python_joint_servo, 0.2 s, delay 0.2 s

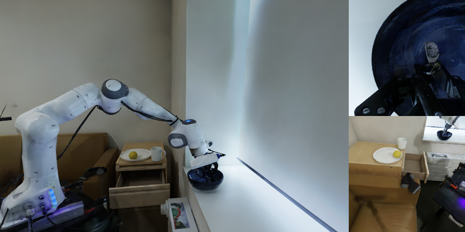R joints -2 60 -42 -90 68 148 -111, 604 -469 274, 29 -22 -93, -48 81 -34, 31. Camera -199 -850 737, 78 61 -14, 61 -79 0
arm.servo_j([-0.029, 1.054, -0.734, -1.574, 1.180, 2.590, -1.935])
arm.gripper.move(0.031)

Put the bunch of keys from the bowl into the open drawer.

arm.servo_j([0.041, 0.947, -0.793, -1.694, 1.128, 2.563, -1.927])
arm.gripper.move(0.000)
